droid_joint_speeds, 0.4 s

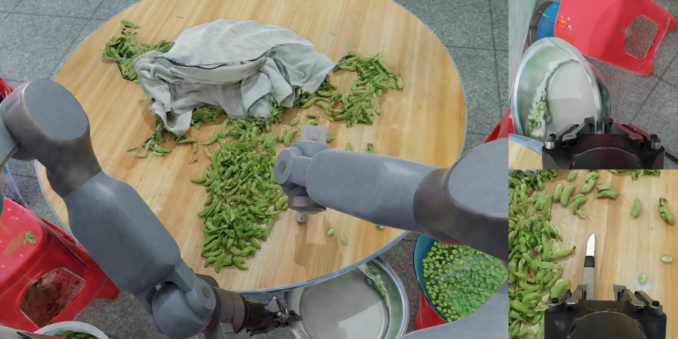R joints 43 69 -104 91 145 -14 35, 570 -61 44, 39 10 -92, 26 -97 0, 36. L joints 158 76 -72 -109 -22 40 -13, 341 -110 -55, 38 -50 -78, -52 58 -63, 11. Camera 100 -210 851, 50 30 -81, 40 -91 -9

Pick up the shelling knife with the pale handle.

[-0.06, -0.03, 0.10, 0.08, 0.02, 0.04, 0.15, 0.65, 0.00, 0.00, 0.00, 0.00, 0.00, 0.00, 0.00, 1.00]
